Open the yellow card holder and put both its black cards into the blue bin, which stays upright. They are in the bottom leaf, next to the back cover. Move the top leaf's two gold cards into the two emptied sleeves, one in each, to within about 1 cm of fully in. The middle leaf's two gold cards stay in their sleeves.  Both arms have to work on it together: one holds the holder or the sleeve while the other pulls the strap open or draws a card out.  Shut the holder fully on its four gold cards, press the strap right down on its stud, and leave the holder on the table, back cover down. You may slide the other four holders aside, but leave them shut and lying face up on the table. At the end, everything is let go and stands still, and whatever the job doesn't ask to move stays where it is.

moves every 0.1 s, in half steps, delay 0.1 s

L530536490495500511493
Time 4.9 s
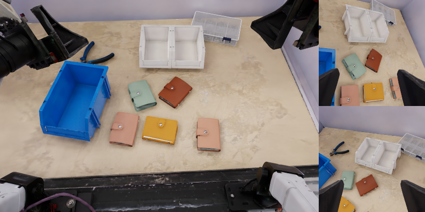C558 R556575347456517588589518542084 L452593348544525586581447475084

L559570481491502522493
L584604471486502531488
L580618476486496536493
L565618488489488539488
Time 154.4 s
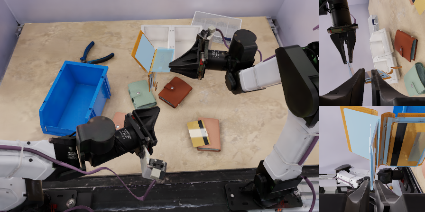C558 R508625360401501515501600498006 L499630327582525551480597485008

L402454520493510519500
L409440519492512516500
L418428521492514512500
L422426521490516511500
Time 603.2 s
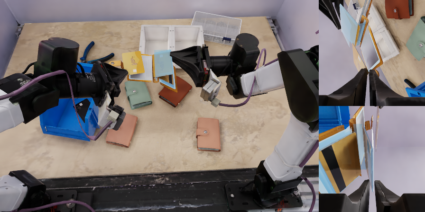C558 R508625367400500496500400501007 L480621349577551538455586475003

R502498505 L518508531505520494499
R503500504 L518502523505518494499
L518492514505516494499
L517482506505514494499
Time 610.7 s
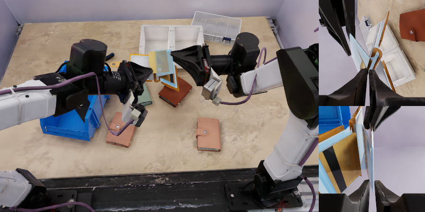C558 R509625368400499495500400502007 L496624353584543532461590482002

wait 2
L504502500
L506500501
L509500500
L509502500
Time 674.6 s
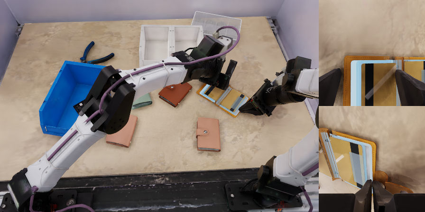C558 R573675354469586540567550445000 L553670382559564550577477440078

R496510491 L508502488
R496510491 L505502489
R496510491 L502502492
R496510491 L498502495
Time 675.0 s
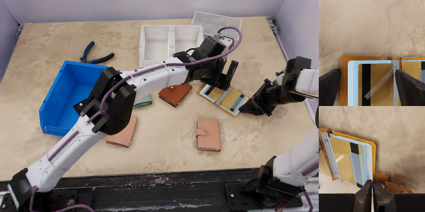C558 R573675354469586540567550445000 L554670381558564550577477440078

R496510491 L497502496
R496510491 L499502497
R496508491 L499502497
R496510491
R496508491
R496510491
R496508491
R496510491
R496510491
R496510491
R496510491 L499502497
R496508491 L502502496
R496510491 L503502495
R496510491 L503502495
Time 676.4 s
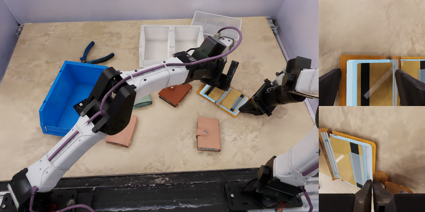C558 R573675354469586540567550445000 L554670381558565549577476440078

R496508491 L505502496
R496510491 L505502494
R496510491 L505502494
R496510491 L506502496
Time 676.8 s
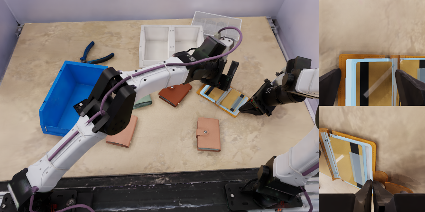C558 R573675354469586540567550445000 L555670380558565549577476440078

R496510491 L505502498
R496510491 L505502498
R496510491 L504502500
R496508491 L504502500
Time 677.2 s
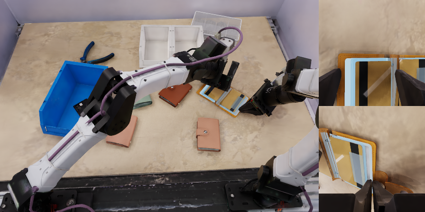C558 R573675354469586540567550445000 L555670380558565548577476440078

R496510491 L504502500
R496510491 L504502500
R496510491 L504502500
R495508493 L504502500
R496510491 L504502500
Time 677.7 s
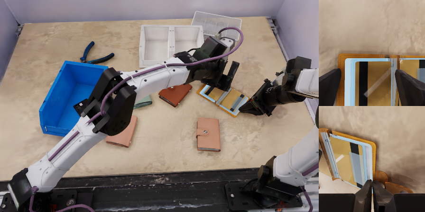C558 R573675354469586540567550445000 L555670380558565549577477441078

R496510491 L503502499
R495508493 L504502497
R496510491 L506502496
R496510491 L507502495
R496510491 L510500494
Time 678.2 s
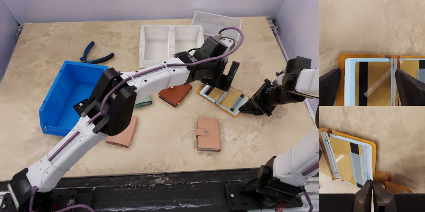C558 R573675354469586540567550445000 L555670380558565549577477441078

R496510491 L509500491
R496508491 L510500489
R496510491 L510500489
R496510491 L508500488
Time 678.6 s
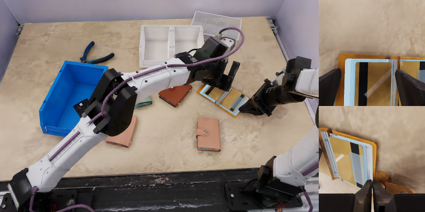C558 R573675354469586540567550445000 L555670380557565550577477441078

R496510491 L508500488
R496510491 L508500488
R496510491 L508500488
R496508491 L508500488
R496508491 L507500490
R496510491 L507500490
R496508491 L505496489
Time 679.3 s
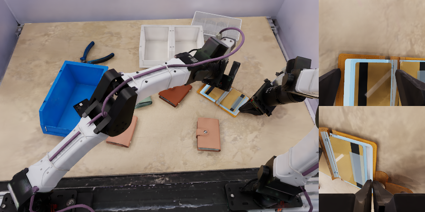C558 R573675354469586540567550445000 L555670380557565550577477441078

R496508491 L505494489
R496510491 L505492489
R496508491 L505488489
R496508491 L505484489
R496510491 L505480489
R496508491 L505476489
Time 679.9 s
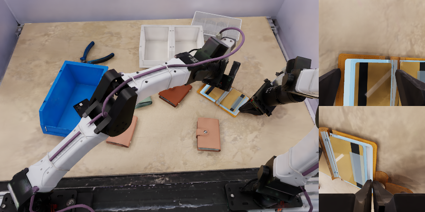C558 R573675354469586540567550445000 L556670381557565550577477441078

R496508491 L506472488
R496508491 L506468488
R496510491 L508464488
R496510491 L507464490
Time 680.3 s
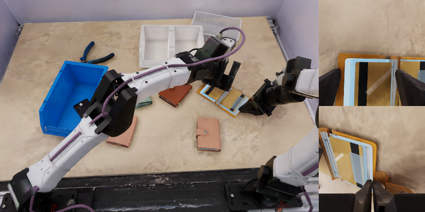C558 R573675354469586540567550445000 L555670380557566550578478441078

R496508491 L509464491
R496508491 L511464492
R496508491 L511464492
R496508491 L511464492
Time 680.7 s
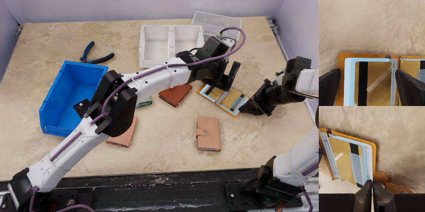C558 R573675354469586540567550445000 L555670380556567549578478441078

R496508491 L511462492501502494500
R496508491 L511464492501502494500
R496508491 L510464494501502494500
R496508491 L510464494501502494500
R496510491 L510466494501502494500
R496508491 L512466495503502495500
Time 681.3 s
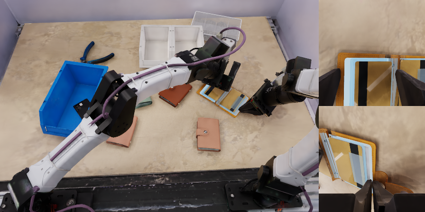C558 R573675354469586540567550445000 L555670380556567549578478441079

R496508491 L511466497503502495500
R496508491 L511468497503502495500
R496508491 L511472497503502495500
R496508491 L510478498503502495500
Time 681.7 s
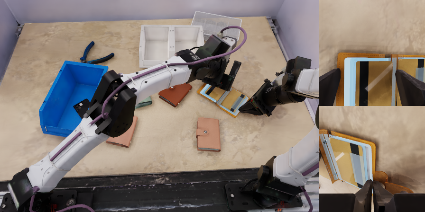C558 R573675354469586540567550445000 L555668379556567549578478441079

R496508491 L509488500
R496508491 L508498502
R496508491 L505506503
R496510491 L505508503
